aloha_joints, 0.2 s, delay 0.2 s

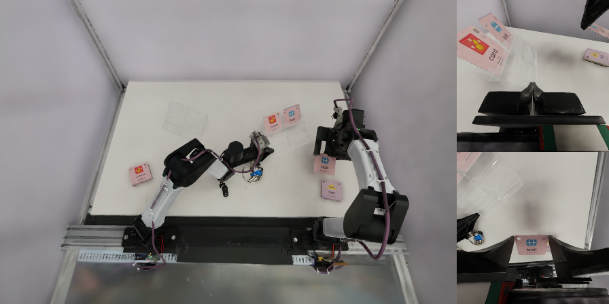R joints -10 78 61 -47 -4 0, 292 -345 121, 45 -1 -89, -15 -99 -6, 78. L joints -48 134 64 70 16 1, 354 -153 41, 42 -90 -7, -91 -42 -2, 0. Camera -179 11 941, 50 2 -87, 2 -100 -1
[-0.833, 2.342, 1.109, 1.224, 0.285, 0.012, 0.00, -0.172, 1.353, 1.062, -0.812, -0.063, 0.004, 0.86]

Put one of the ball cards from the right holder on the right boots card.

[-0.834, 2.350, 1.106, 1.175, 0.286, 0.008, 0.00, -0.379, 1.321, 0.842, -0.786, -0.055, -0.181, 0.81]
